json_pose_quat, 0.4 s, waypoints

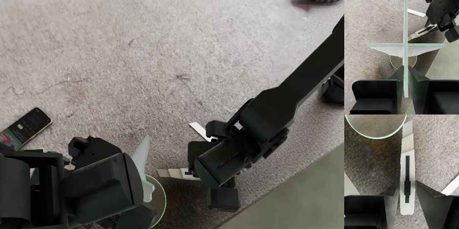R -26 -13 33, 18 24 -95, 85 -53 2, 24. L -14 191 189, 22 -36 -91, -85 -52 0, 3. Camera -185 172 664, 46 -26 -85, -49 -87 0
{"right": {"position": [-0.026, -0.013, 0.033], "rotation": [0.063, -0.863, -0.481, -0.139], "gripper": 0.024}, "left": {"position": [-0.014, 0.191, 0.189], "rotation": [0.103, 0.852, -0.476, 0.190], "gripper": 0.003}}

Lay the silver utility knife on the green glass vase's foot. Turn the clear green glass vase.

{"right": {"position": [-0.039, -0.009, 0.033], "rotation": [0.071, -0.848, -0.506, -0.138], "gripper": 0.000}, "left": {"rotation": [0.103, 0.853, -0.475, 0.190], "gripper": 0.000}}
